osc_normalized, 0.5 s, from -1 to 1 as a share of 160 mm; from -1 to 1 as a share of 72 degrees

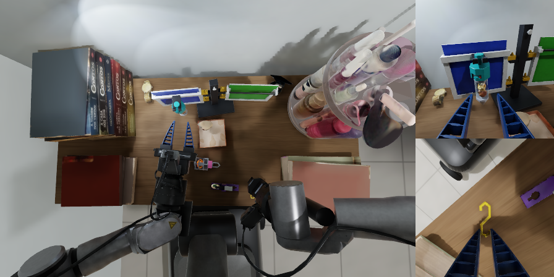R 196 -180 12, 0 0 -100, 65 76 0, 15. L 406 66 115, 98 -16 -8, -16 -99 -2, 38. Camera 319 -39 700, 7 4 -100, -5 -100 -5

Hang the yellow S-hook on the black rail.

[0.004, 0.003, 0.102, 0.000, 0.000, 0.000, 1.00, -0.450, -0.308, 0.069, 0.256, -0.229, -0.396, 0.40]
